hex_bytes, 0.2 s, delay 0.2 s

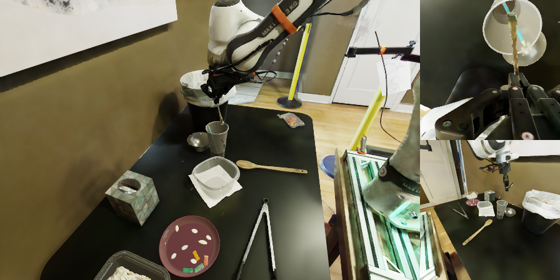R 13 361 734, -8 96 28, -94 2 -35, 5. Camera 650, -2 60 80, 100 4 0

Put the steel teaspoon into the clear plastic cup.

80E8077F67FF8007F1FE8
